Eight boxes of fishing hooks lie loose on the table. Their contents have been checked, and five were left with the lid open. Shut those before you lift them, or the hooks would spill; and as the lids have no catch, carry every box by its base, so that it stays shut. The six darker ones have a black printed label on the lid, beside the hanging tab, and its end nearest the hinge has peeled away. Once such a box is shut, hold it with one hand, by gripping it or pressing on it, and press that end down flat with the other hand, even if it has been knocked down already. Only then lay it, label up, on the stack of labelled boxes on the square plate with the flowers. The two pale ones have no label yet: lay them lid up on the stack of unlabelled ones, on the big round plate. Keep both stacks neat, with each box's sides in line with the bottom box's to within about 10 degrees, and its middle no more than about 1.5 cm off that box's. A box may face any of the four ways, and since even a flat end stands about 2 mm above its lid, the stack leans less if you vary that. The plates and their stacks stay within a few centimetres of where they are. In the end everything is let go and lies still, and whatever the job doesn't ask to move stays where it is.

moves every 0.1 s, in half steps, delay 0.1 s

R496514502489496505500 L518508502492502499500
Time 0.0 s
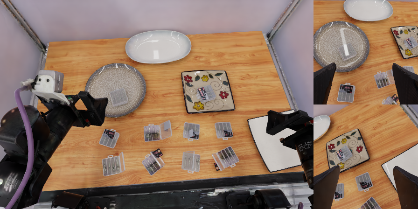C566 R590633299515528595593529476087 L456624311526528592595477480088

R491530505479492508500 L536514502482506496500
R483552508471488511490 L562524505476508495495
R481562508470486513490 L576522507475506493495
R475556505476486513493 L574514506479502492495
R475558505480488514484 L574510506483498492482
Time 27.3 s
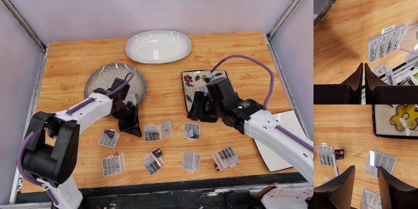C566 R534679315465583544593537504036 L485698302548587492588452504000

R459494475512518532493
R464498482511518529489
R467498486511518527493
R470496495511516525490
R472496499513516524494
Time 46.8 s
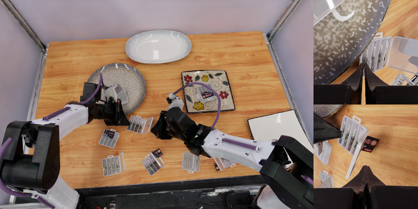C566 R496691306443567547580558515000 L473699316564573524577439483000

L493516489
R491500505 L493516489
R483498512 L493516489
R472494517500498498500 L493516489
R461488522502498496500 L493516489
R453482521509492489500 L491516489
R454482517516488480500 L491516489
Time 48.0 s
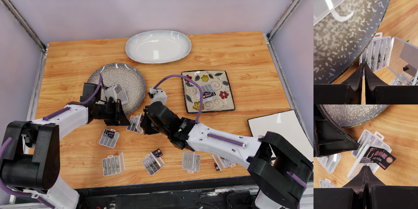C566 R484687311446567551584543533000 L473699316564573524577438483000

R483508506524486469500 L493516489496500504500
R485508506522488470500 L491514489496500504500
R481508508521488472500 L491516489496500504500
R479506504519488476500 L491516489496500504500
R480506502519488476500 L491516489496500504500
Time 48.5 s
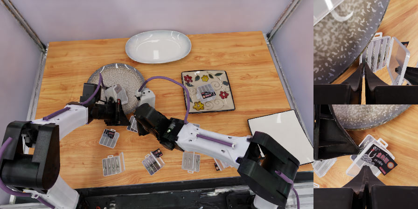C566 R481688312451569554586528543000 L473699316565572524576438483000

R482506502519488476500 L491514489495500506500
R484504502516490480500 L491516489493500505500
R488504501512494483500 L491516489493500505500
R494502501509496489500 L491516489493500505500
R494498503507498491500 L491514489495500506500
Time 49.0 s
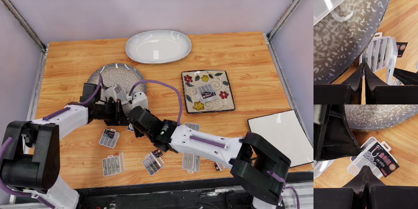C566 R479690312454569555585517550000 L474699316565572524576438483000

R492498501507500493500 L491514491495500506500
R492498501505500494500 L491514491495500506500
R492498501 L491514489495500506500
R496500500 L491514489495500506500
L491516491495500506500
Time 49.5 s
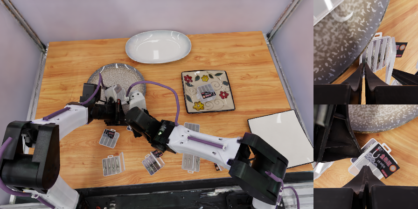C566 R478689312455569557585514551000 L474699316565572524576438483000

L491514489495500506500
L491514491495500506500
L491514489495500506500
L491516489495500506500
R496498500506496497500 L493502495499500506500
R496496498511490491500 L492488501504500504500
R496494498516486484500 L490464503
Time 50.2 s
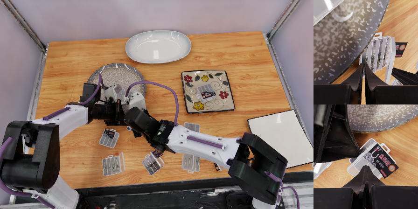C566 R479689312456569557585512551000 L474699316565572524576438483000

R496492500520484480500 L487442505504500504500
R498492502523484478500 L475428507503504508500
R502494502523484476500 L464416518503508508500
R506502501523482472500 L460418530505516513500
R504506500526480469500 L461430528500522516500
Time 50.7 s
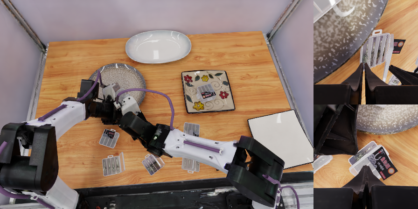C566 R477688311457567561580497560000 L470695316562575521578440483000

R504514500528478465500 L466452518494530519500
R504520498530476463500 L469476508483536522500
R504522498533476461500 L480494496480532520500
R504520500532476463500 L495494487482528516500
R504520502530478467500 L521492478489522511500
